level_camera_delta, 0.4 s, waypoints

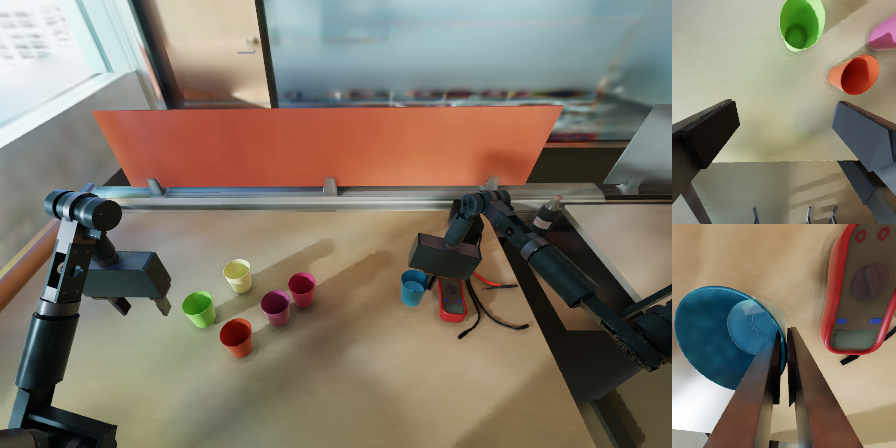R 242 703 532, -14 99 2, 97 14 -18, 4. L -409 579 382, 0 100 2, 100 0 -3, 80. Base. Camera 809, -1 67 74, 100 1 0

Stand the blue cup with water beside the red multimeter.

R500521505500500500496 L500500500500500500500
